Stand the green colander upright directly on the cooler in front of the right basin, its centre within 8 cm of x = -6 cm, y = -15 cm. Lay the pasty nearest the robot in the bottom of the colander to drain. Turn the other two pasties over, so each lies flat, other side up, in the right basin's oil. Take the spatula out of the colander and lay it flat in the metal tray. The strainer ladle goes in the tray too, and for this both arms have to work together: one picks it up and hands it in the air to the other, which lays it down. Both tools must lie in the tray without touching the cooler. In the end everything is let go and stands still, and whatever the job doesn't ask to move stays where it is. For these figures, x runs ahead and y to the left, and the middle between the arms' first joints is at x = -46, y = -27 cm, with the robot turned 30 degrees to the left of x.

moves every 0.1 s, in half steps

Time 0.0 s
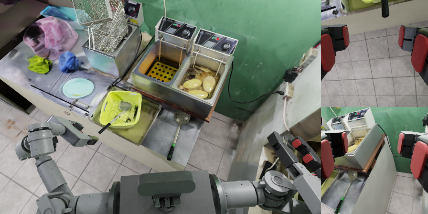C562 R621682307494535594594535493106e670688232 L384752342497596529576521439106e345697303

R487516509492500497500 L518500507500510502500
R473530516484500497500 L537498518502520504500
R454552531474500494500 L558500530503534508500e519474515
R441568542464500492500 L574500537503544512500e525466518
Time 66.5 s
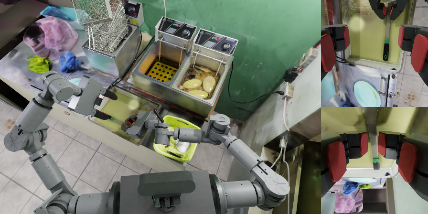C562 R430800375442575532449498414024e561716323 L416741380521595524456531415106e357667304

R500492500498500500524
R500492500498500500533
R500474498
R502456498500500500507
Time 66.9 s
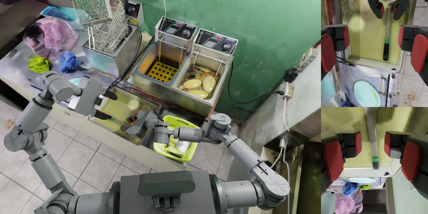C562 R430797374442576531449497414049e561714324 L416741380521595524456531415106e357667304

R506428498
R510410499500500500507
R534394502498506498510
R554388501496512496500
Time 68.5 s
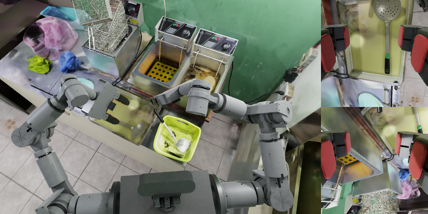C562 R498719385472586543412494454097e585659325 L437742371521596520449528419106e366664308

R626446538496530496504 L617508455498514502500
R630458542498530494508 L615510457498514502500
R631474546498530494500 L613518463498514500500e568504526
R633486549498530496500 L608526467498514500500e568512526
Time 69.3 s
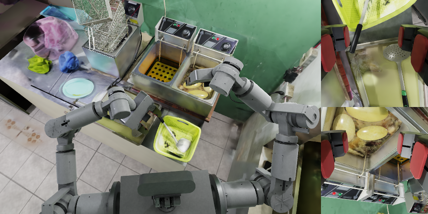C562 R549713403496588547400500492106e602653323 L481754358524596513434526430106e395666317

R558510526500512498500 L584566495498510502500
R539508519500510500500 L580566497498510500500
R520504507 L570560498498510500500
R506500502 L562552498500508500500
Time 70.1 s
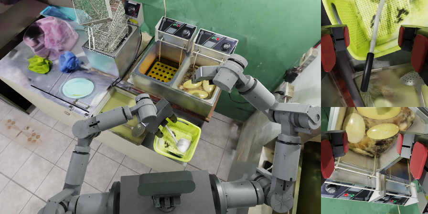C562 R556714406499588548400500498106e605654323 L503772358525596510427525436106e414675318

hold
hold
hold
R503518514508510499500 L506518502500502500485
R508536529514522499500 L510534505500502500485
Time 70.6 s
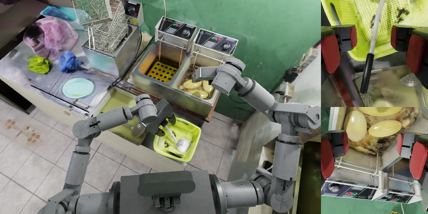C562 R557715409502586551400500503106e605656324 L503774358525596510427525436086e414677318

R515560549522536501500 L513556509500504500482
R518574565530546504500 L517572509500504500469
R518584569536548506500 L516572507500502500494
R518584569538546506500 L516564505500502500494
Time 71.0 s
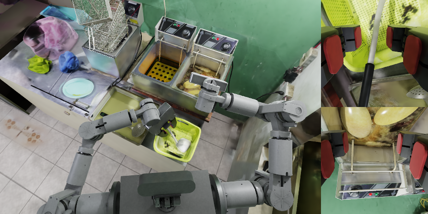C562 R561731422519573566407492535106e603665329 L506787360525596509426525438056e417684319

R509580547526530506500 L516554505500502500492
R502572526514516503500 L514548505
R501556512506506500500e494524508 L510538505500500500508
R502540504e502510504 L508532503
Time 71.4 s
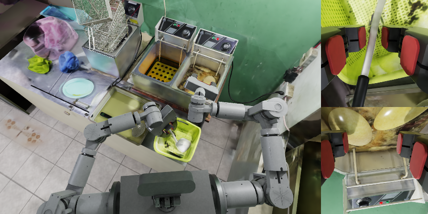C562 R562745427525567570411487544106e599674333 L509797361525596509426525438046e420689319

R495520516 L504518500500500500460
R492506532 L502506500500500500460
R489500541 L500500500500500500496
R489500543
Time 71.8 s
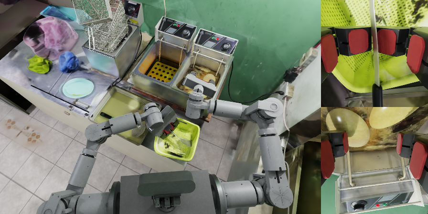C562 R560745434525566571411486544106e596675333 L509798361525596509426525438000e421690319

R487500543
R487500545
R489500539 L500500500e500488498
R490502531 Le500486498
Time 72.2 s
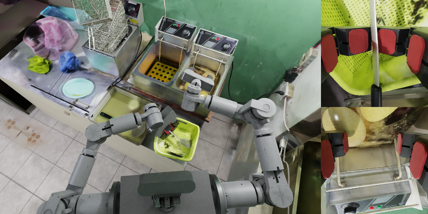C562 R559745443525566571411486544106e591677333 L509799361525596509425525438000e421689319

R493486516 L502480500
R498470502 L502464502
R503462488496484494500 L500448500
R507458478491470487500 L498436500
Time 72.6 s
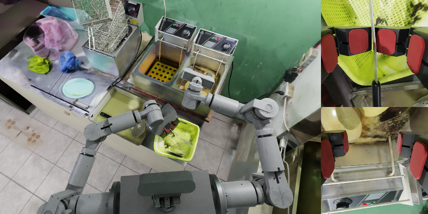C562 R557741442521567571407490536106e594674332 L510790361525596509426525438000e421685319

R516470471485452481500 L500432500
R518482467484436475500 L502436500
R518490467488436475500 L502452500
R518490471491440477500 L500464500
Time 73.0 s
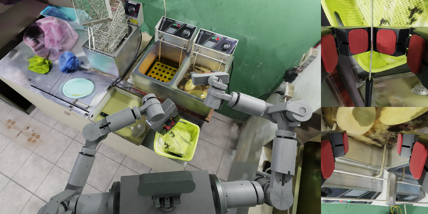C562 R561738435503573569401510494106e616668328 L510779361525596509426525438000e423680317

R514492475495450482500 L500482498
R511492479497458486500 L502494500
R507494484499468488500e548490475
R505496488501476492500e535492478
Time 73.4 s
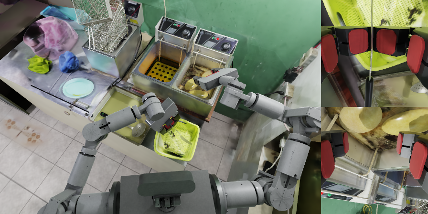C562 R563736431492574566408520466106e630667323 L510777361525596509426525438000e423679316

R502498494500488496500
Le496486498
Le496488498
hold
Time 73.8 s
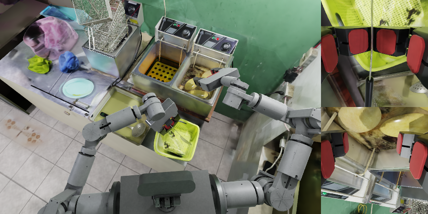C562 R563736430490574566410521462106e632666322 L510778361525596508425525438000e424677316

hold
hold
hold
hold
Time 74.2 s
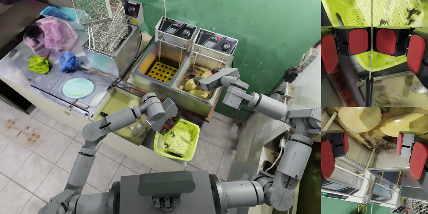C562 R563736430490574566410521462106e631666322 L509777361525596509425525438000e423677316

hold
hold
R496514502490502503500 L490484503
R494530504480502505500 L484468507
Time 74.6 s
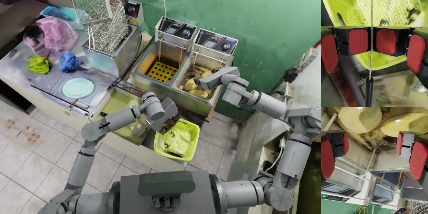C562 R563737431489577563409518463106e630666323 L509775361525596509425525438000e422676316

R490542501482502503500 L463450522500498500500
R494548500488502501500 L444442530500496500500
R496542498494500502500 L423454545502490500500
R500530500 L408474554502486500500
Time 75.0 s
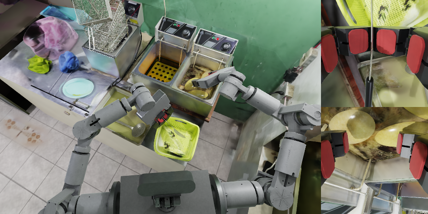C562 R561745431489581557409514462106e625669325 L496765369525596510428526435000e415672317

R495514514 L400494562500484500500
R492504526 L398504566502482502500
R490502533 L398508564502482502500
R486502535 L398508562502482500500
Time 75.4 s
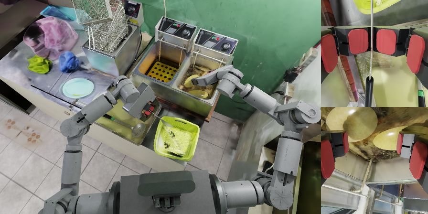C562 R560747436489582557409514462106e622670327 L475765382523596515437526427000e402672319

R486500535 L398508562502482500500
R486500537 L396508563502482500500
R488500531 L398508564502482500500
R490500523 L398510564502482500500
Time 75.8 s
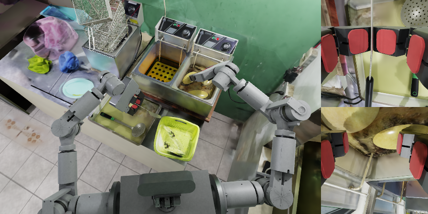C562 R558746443489582557409514462106e615671330 L453767395520596519447527420000e392675320

R493486510 L404520558502484500500
R498470498 L412530553502484500500
R498460470498484500500 L433554542502488498500
R494460443496466498500 L454572529502492498500e468550506
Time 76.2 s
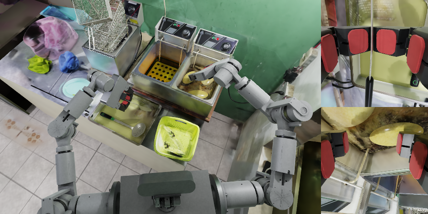C562 R556741440484582555413514454106e617669328 L437775406519596523455529415001e386680320

R495472424498452500500 L477586513
R492484409498444500500 L492590503
R493490417500448502500e578502465 L498580500
R492492429502456502500 L500570500
